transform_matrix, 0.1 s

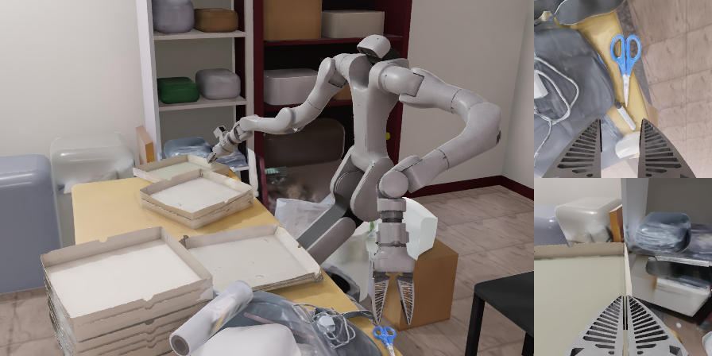R 362 -908 41, 32 -70 -64, -92 -39 -4, 3. L 304 690 115, 18 44 -88, -94 34 -3, 65. Camera 1007 1685 919, -33 -88 -34, -94 35 0
right matrix: 0.227 -0.918 0.324 0.362 -0.598 -0.394 -0.698 -0.908 0.769 -0.035 -0.638 0.041; gripper: 0.003
left matrix: -0.289 -0.940 0.183 0.304 -0.832 0.341 0.438 0.690 -0.474 -0.026 -0.880 0.115; gripper: 0.065

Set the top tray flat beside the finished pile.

right matrix: 0.228 -0.919 0.323 0.362 -0.600 -0.394 -0.696 -0.908 0.767 -0.035 -0.641 0.035; gripper: 0.000
left matrix: -0.277 -0.941 0.196 0.286 -0.888 0.328 0.322 0.658 -0.367 -0.085 -0.926 0.086; gripper: 0.043
